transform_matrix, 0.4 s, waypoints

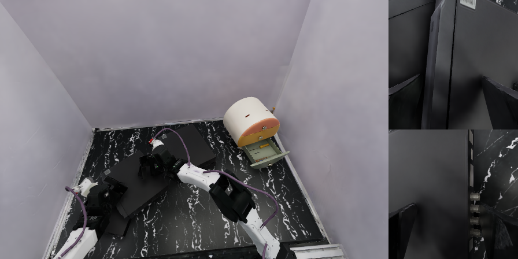R 399 183 83, 46 71 -53, 53 -70 -48, 85. L 302 320 86, 78 29 -55, 58 -67 46, 85. Camera -48 -33 873, 65 -2 -76, -7 -100 -3
right matrix: 0.712 0.527 0.464 0.399 0.053 -0.699 0.713 0.183 0.700 -0.483 -0.526 0.083; gripper: 0.085
left matrix: 0.234 0.581 0.779 0.302 0.682 -0.669 0.295 0.320 0.693 0.463 -0.553 0.086; gripper: 0.085

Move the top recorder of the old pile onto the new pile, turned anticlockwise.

right matrix: 0.724 0.543 0.426 0.375 0.060 -0.664 0.745 0.206 0.687 -0.514 -0.513 0.091; gripper: 0.084
left matrix: 0.242 0.544 0.804 0.315 0.709 -0.664 0.236 0.299 0.662 0.513 -0.547 0.095; gripper: 0.084
